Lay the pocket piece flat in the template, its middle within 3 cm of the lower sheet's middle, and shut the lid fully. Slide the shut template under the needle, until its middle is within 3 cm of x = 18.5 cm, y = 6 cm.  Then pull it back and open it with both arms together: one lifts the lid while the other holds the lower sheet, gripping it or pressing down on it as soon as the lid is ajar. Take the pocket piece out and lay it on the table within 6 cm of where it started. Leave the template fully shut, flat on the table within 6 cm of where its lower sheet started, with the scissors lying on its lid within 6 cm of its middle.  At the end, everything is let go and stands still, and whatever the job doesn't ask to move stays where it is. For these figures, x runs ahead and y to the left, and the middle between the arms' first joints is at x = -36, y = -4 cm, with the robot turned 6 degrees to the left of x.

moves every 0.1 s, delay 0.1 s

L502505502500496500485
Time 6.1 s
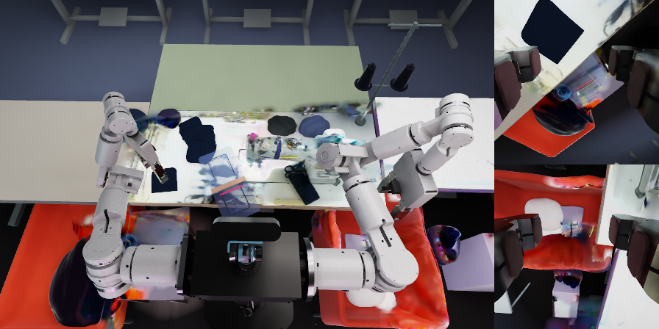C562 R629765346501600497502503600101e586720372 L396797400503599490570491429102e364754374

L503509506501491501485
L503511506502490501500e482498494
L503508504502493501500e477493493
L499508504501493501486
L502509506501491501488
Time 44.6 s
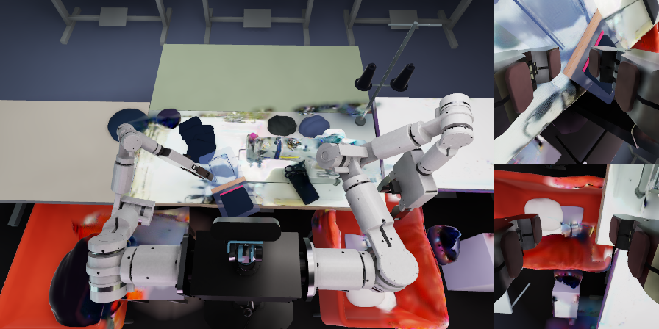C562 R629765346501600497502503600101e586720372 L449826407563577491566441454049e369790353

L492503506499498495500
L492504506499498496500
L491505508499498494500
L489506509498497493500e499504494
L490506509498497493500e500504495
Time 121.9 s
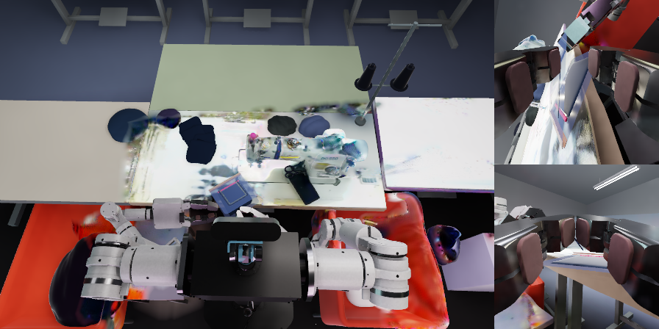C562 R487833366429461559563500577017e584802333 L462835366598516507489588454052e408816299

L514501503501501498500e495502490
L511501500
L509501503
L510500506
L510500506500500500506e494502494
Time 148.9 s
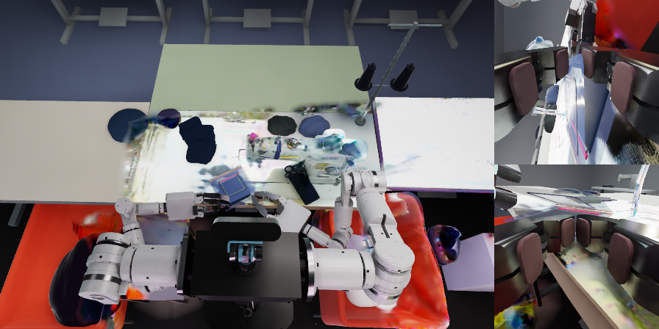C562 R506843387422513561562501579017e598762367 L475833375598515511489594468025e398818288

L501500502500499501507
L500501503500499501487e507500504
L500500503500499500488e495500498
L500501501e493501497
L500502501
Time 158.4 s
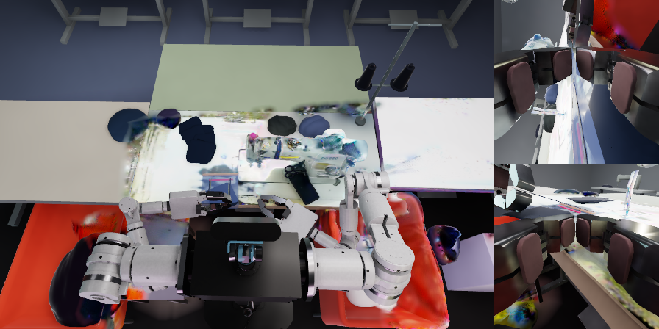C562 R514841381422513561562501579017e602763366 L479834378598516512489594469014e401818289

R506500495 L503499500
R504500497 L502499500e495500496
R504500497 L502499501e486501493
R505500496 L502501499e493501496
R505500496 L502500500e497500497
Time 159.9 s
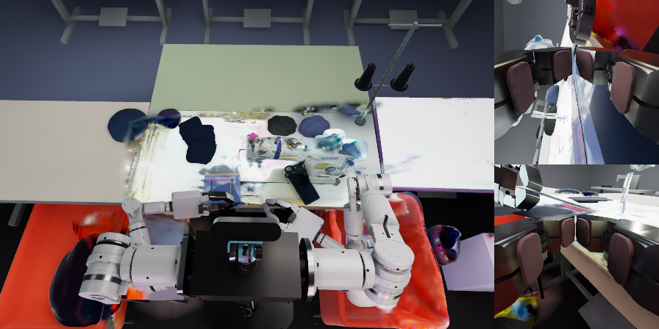C562 R520840376422513561562501579017e605766365 L481833378598514512490595469013e402818289

L502500500
L503500500
L503500500
L502500500
L502500500
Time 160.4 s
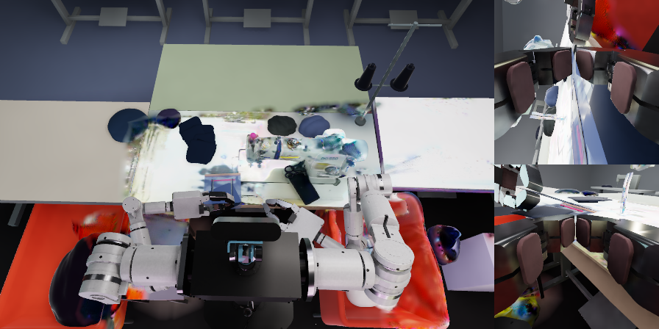C562 R520840376422513561562501579017e605766365 L482834378598515511489594469013e403818289

L503500500
L503500500
L502500500
hold
hold
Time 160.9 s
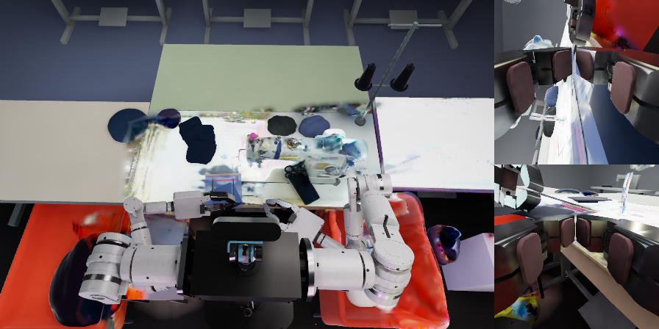C562 R520840376422513561562501579017e605766365 L483834378598515511489594469013e403818288

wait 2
R496500505 L503500500
R492500509500498500500 L506500500
R490500510 L508500501501500499500e489501493
R493500507501498500500 L505499501e479502490
R493500507 L505501497
R492500509500498500500 L506501500
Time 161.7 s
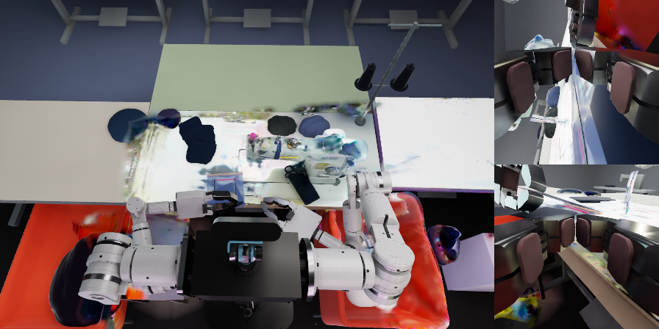C562 R517841379420513559559501581017e604763366 L486834378598514512490595470014e402818287

R490500510 L507500501e500500499
R493500507500498500500 L505499501e498500499
R493500507 L504500499
R492500509500498500500 L506500501
R492500508 L507499501e505500501
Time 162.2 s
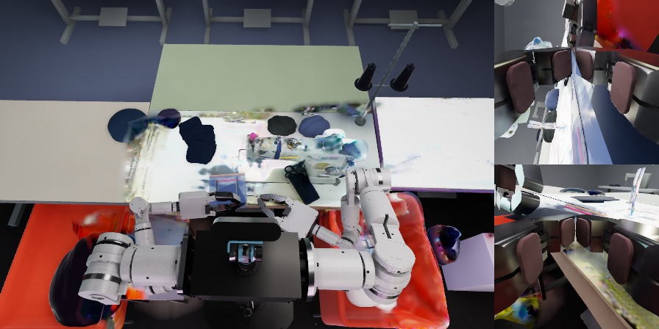C562 R513842383418514556556501583017e602759368 L490834377598514511490595469014e405817287

R493499508501499500500 L505499501e503500501
R494500507501498500500 L504499500
R494500507 L504499501
R494500506 L505499502e504499501
R494500505500499500500 L504499501e500500499
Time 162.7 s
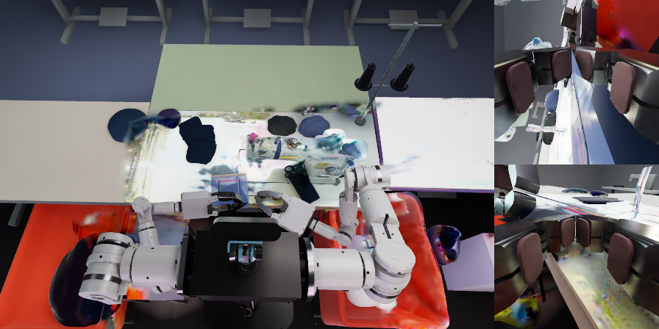C562 R509842387417513554554500584017e600756369 L492834377598514511490595469013e411816288

R495500505 L503500499
R496499505500499500500 L503500501
R497500503 L503499502e500500500
R497500503 Le495501499
R497500503500499500500
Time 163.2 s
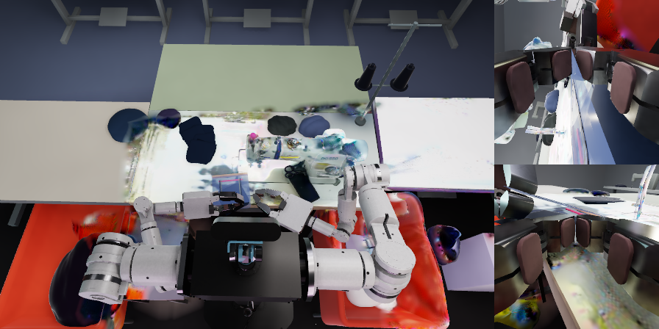C562 R507842389416514552553500585017e599754370 L493834378598514512490595469013e414816289

R497500503
R497500503 Le496501499
R497500503 Le494501498
R498499502 Le494501498
R498499502500499500500 Le494501498
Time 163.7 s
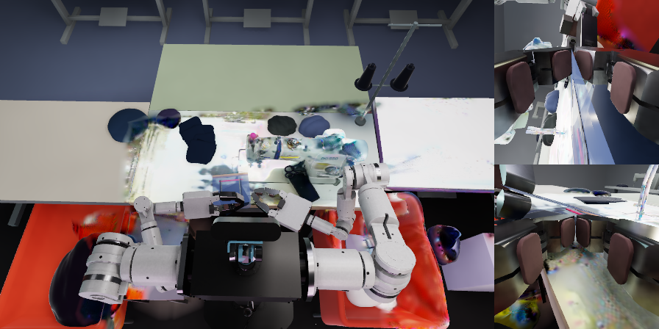C562 R506842390415514552552500585017e598753370 L494834378598514511490595469013e415816289

R498500502 Le494501498
R498500502 Le494501498
R498500502 Le493502498
R498500502 Le493502498
R498500502 Le493502498
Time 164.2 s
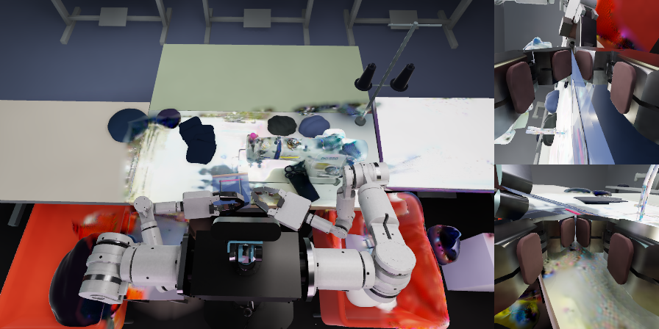C562 R505842391415514551552500586017e598753370 L494834378598514511490595470013e415816289

R498500502500499500500 Le493502498
R498500502 Le493502498
R498500502 Le493502497
R498500501 Le493502498
Le493502497
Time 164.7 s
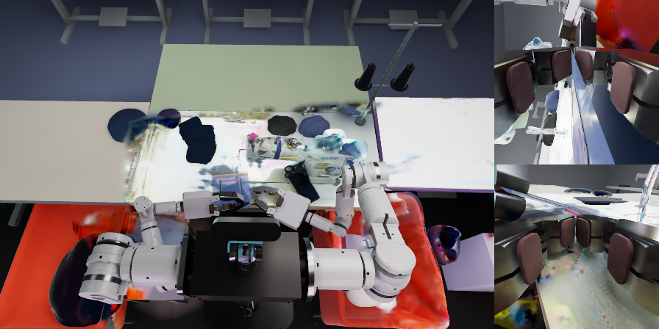C562 R505842392415514550551500586017e597752370 L494834378598514511490595470013e415816289

Le493502497
Le493502497
Le493502497
Le493502498
R499500501
R498500501
R498500500
R498501500
R498501500
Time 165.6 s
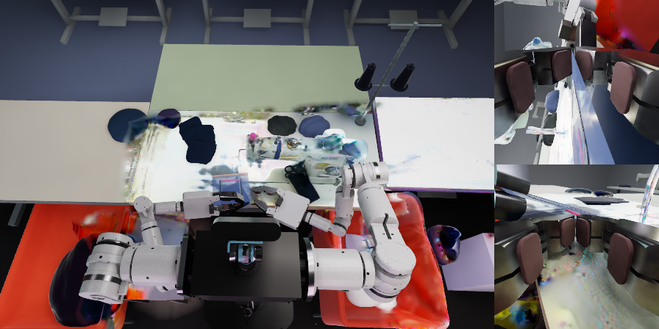C562 R504842392415514550551500586017e597752370 L494834378598514511490595470013e416816289

R497500501
R497500501
R498500500
R498500500
R497501500
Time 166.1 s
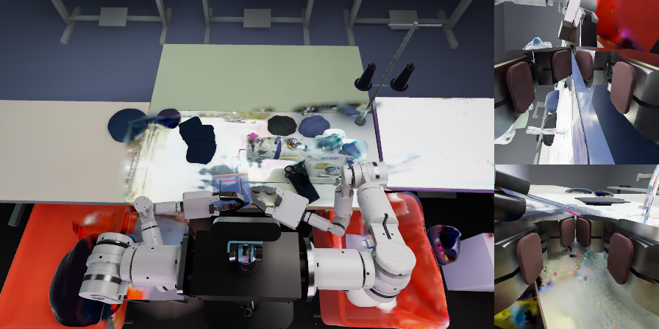C562 R502842393415514550551500586017e596752370 L494834378598514511490595470013e416816289

R497501500
R498500500
R498500501
R497500501
R497500500
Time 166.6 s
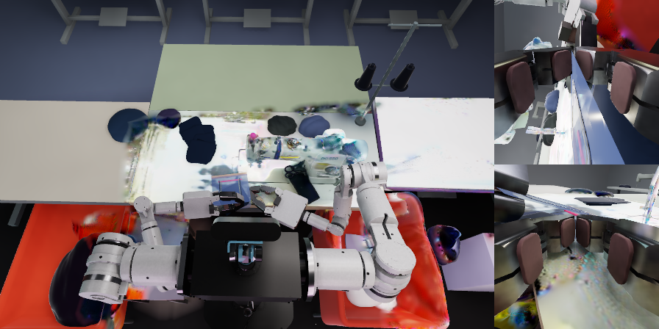C562 R501842393415514550551500586017e596752370 L494834378598514511490595470013e416816289

R500500500
R500500500
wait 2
R499501500
hold
R499501500
R498502499
R499502499
R500502500
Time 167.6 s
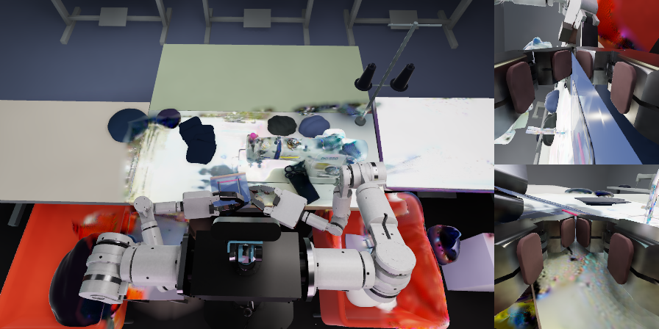C562 R501843393415513550551500586017e595752370 L494834378598514511490595470013e416816289

R500500500
hold
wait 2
L499500500500500500507
L500500500500500500507
hold
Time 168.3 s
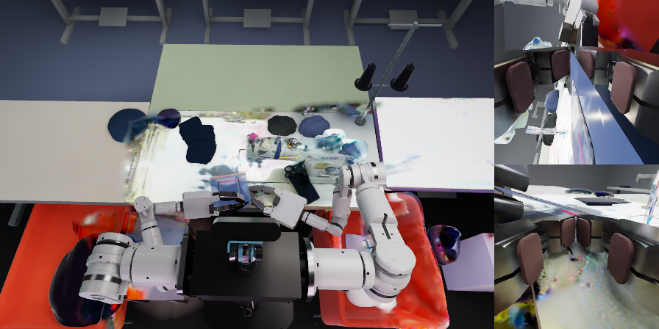C562 R500843394415513550551500586017e595752370 L494834378598514511490595469017e416816289

hold
hold
hold
L494500499499502501500
L488500498499503501500
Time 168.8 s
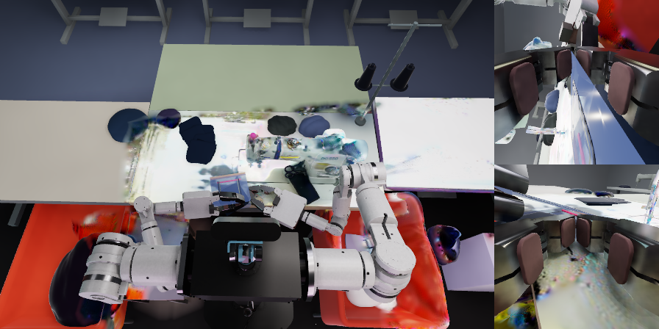C562 R500843393415513550551500586017e595752370 L493834377598514510490594469019e413816290

L489501500500502501500e468506500
L489501500499502501500e462506499
L486502495499504502500
L487501498499504502500
L488500500499503501500e475501509
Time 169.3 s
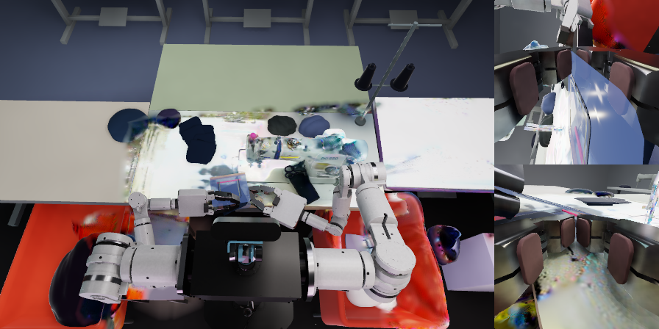C562 R500843393415513550551500586017e595752370 L487834377599516504486594468019e401818293

L487500500499503501500e473501508
L487503498499503502500
L487501499500504502500
L487500499500505501500
L488500500500504501500
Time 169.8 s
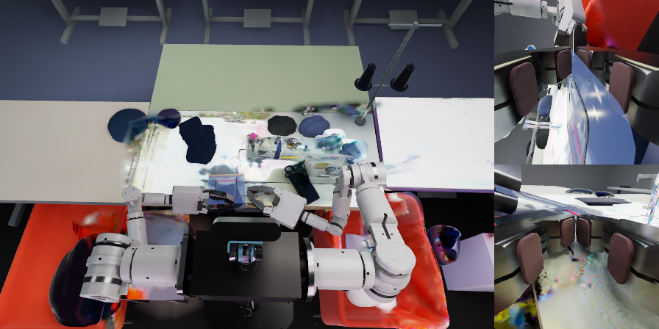C562 R500843393414513550551500586017e595752370 L480834377598518498482593468019e391818300

L489500500500503501500
L489500500500503501500
L490501500500504501500
L491501499500504501500
L495500500
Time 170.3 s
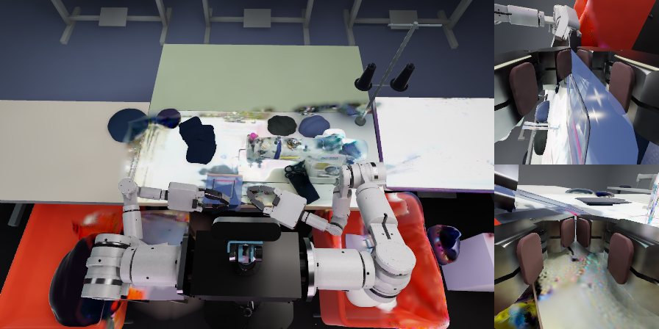C562 R500843393414513550551500586017e595752370 L474834376598520491478593470019e386816307

L496500500501501501500
L494500499500502501500
L493500500
L494500500500502501500
L495500499
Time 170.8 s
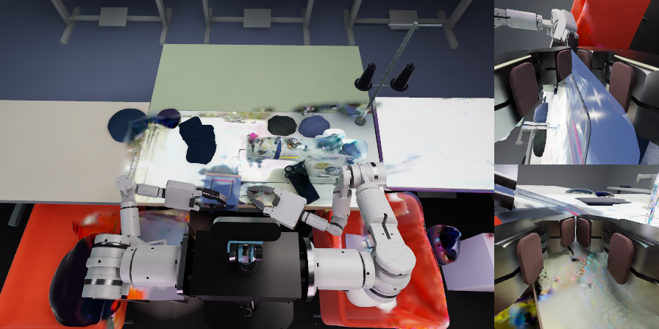C562 R500843393415513550551500586017e595752370 L471834376597521488476593471019e383815310

L496500500500502500500
L496500500
L497500500
L498500500500501501500
L497500500
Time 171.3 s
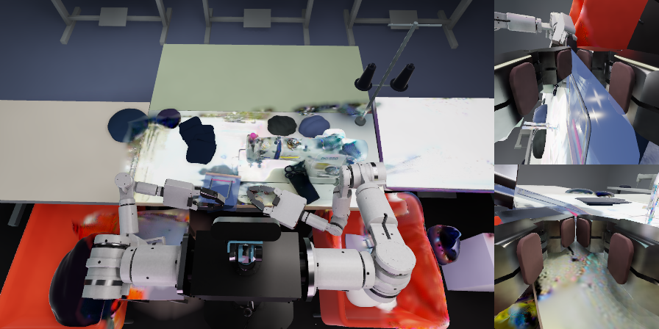C562 R500843393415513550551500586017e595752370 L470834376597522486475592471019e381815312

L497500500501501500500
L497500500
L498500500500501501500
L498500500e502499506
L498500500500501500500
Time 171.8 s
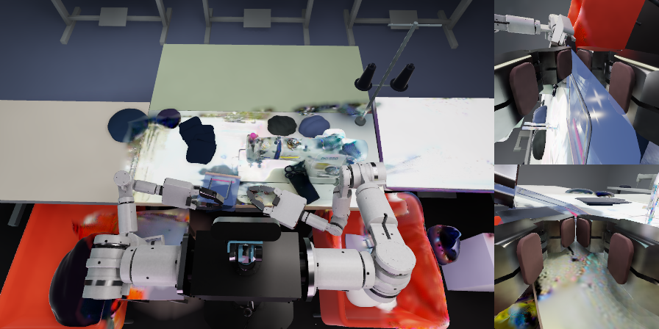C562 R500843393415513550551500586017e595752370 L468834375596523484473592472019e380814314

L497500500
L497500500500501500500
L497500500
L498500500500501500500
L498500500
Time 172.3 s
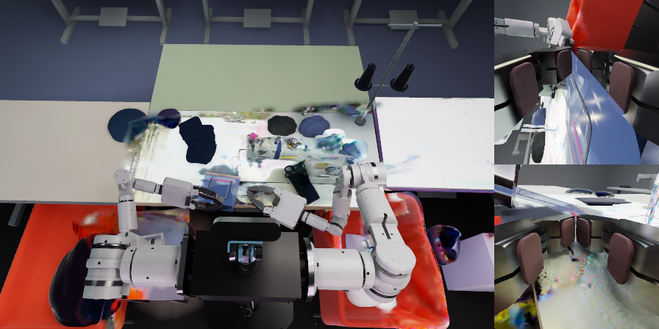C562 R500843393415513550551500586017e595752370 L467834375596522482473592473019e380813316

L498500500500501501500
L498501500
L499500500500501500496
hold
L500500500500500500507
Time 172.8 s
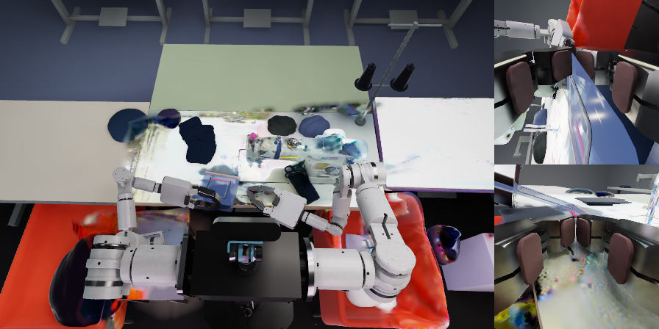C562 R500843393415513550551500586017e595752370 L466833376596522481473592473015e379813318

hold
hold
hold
hold
hold
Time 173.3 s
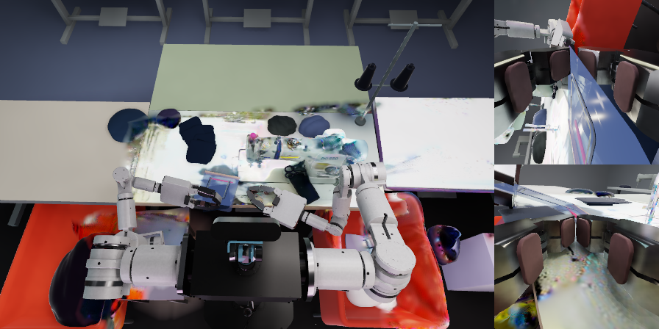C562 R500843393415513550551500586017e595752370 L466833376596522481473593474013e379813318

hold
hold
hold
hold
hold
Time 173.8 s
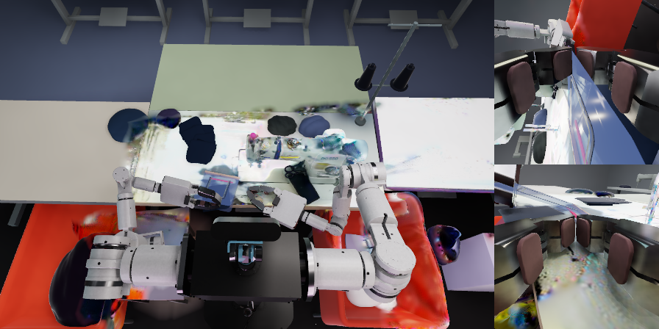C562 R500843393415513550551500586017e595752370 L466833376596522481473593474013e380813317

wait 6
R501499499 L506500501499497500500
R503497499 L512500502499494499500
R502497499 L509500500500496499500
R501498495 L509501500500496499500
R502499490500502500500 L512501501500494499500
R502500492 L509500500500496499500
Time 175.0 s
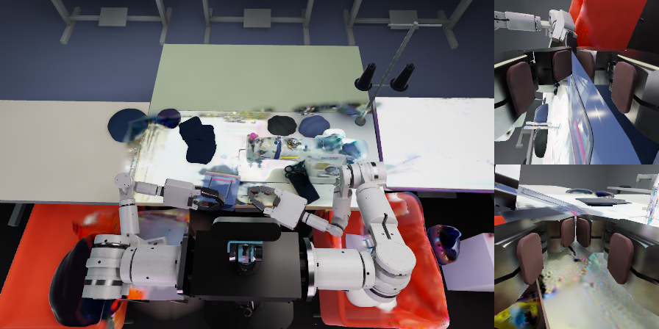C562 R501842391415513551551500586017e595753370 L472834376597522490476593471013e384815310

R501500490499501500500 L508500500500496499500
R501500488500502500500 L509500501500495499500
R501501488 L509500500500496499500
R500501493 L505500500
R500500494500501501500 L505500500500498499500
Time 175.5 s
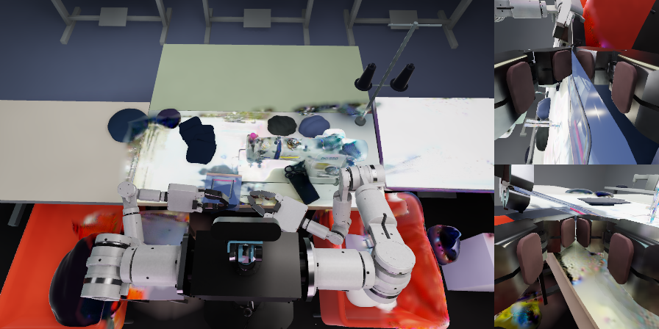C562 R501842386416513553553500585017e595756369 L476834376598520495479593470013e389817302

R501500492500502501500 L507500501500497499500
R501501491 L507500501500496499500
R501501492499501500500 L507500500500497499500
R501500495 L505500499
R500500498 L505500500499498500500
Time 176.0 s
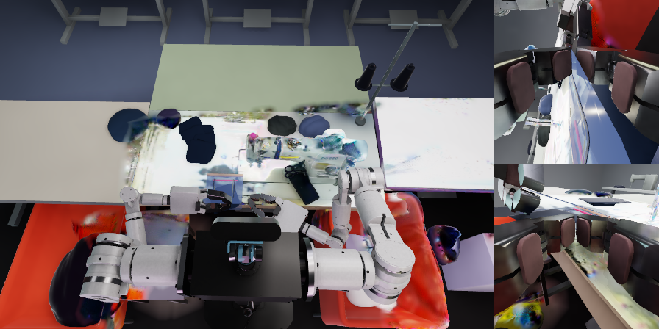C562 R501842382417513555555501583017e595759368 L479834377598519501482593469013e393818297

L505500501499497500500
L505500500500497499500
L505500500
L505500500500498500500
L504500501e496500490
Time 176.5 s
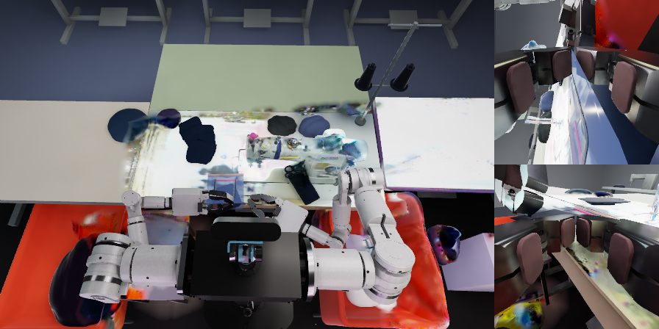C562 R501842382417513555555501583017e595759368 L481834377598518506484593468014e396818293

L503500500500499499500e492500491
L502501499
L503501500500499499500
L503500500
L502500499
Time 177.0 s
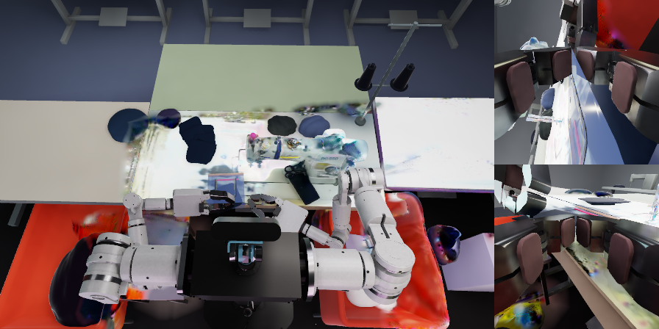C562 R501842382417513555555501583017e595759368 L482834378598517508486594467014e395818290

L502500500500499500500e495500493
L502500500500498499500e495500492
L502501499
L503500500
L503500500
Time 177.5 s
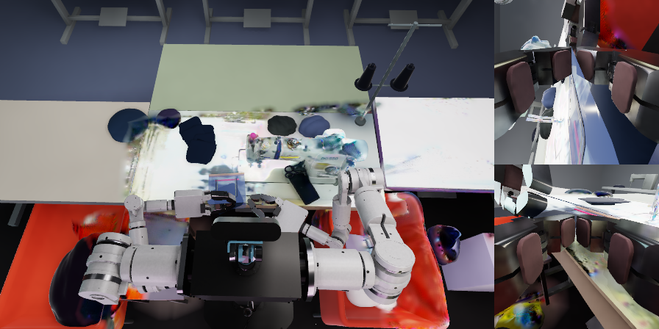C562 R501842382417513555555501583017e595759368 L484834377598516509488594467014e396818288

L503500500500499499500e501500496
L502499501e500500495
L502500501
L502500500500499499500
hold
